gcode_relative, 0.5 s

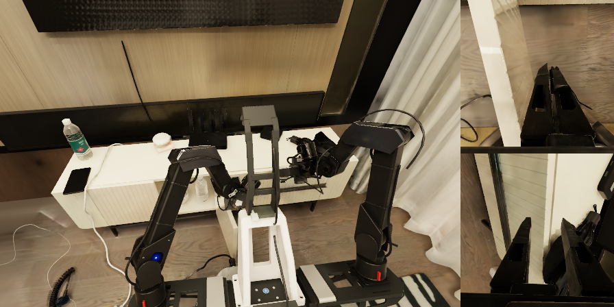R 363 -209 375, 71 11 -70, 70 3 71, 25. L 286 41 277, 54 0 -84, 3 -100 2, 0. Camera -294 131 1066, 75 -8 -65, -11 -99 0

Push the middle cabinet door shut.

T1 G91 G1 X0.0 Y0.0 Z0.0 A0.0 B0.0 C0.0 S23.9
T2 G91 G1 X-15.6 Y74.8 Z-2.5 A-0.7 B-0.1 C0.1 S0.4
